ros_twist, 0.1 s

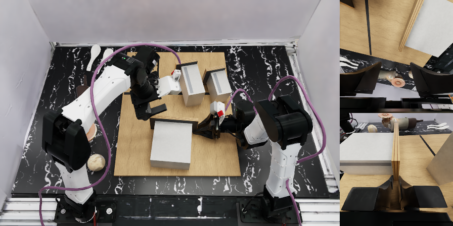R 299 -73 29, 8 99 -13, 100 -8 0, 13. L 320 116 160, 15 -27 -95, -97 -24 -8, 90. Camera -185 28 953, 51 0 -86, 0 -100 0

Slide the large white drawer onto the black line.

right_twist: {linear: {x: 0.000, y: 0.000, z: 0.000}, angular: {x: 0.00, y: 0.00, z: 0.00}}
right_gripper: {position: 0.000}
left_twist: {linear: {x: -0.012, y: -0.055, z: 0.000}, angular: {x: -0.16, y: 0.12, z: -0.37}}
left_gripper: {position: 0.089}
